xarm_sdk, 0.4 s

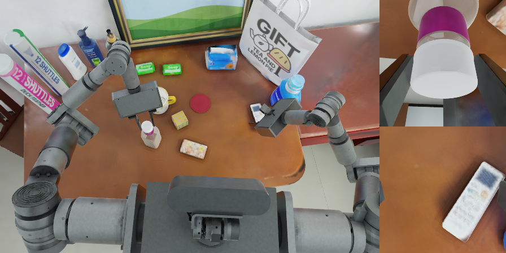R 408 -206 141, 32 38 -87, 76 -65 0, 78. L 335 215 197, -47 -17 -87, 34 -94 0, 40. Camera 4 39 1196, 32 2 -95, 5 -100 0
right.set_servo_cartesian([407.6, -205.5, 141.0, -179.9, -29.9, 49.6])
right.set_gripper_position(829)
left.set_servo_cartesian([335.2, 215.1, 196.8, 179.8, 30.0, 20.0])
left.set_gripper_position(420)

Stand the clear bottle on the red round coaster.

right.set_servo_cartesian([407.7, -205.5, 141.0, -179.9, -29.9, 49.6])
right.set_gripper_position(826)
left.set_servo_cartesian([363.1, 186.5, 254.2, 180.0, 29.6, 29.5])
left.set_gripper_position(0)
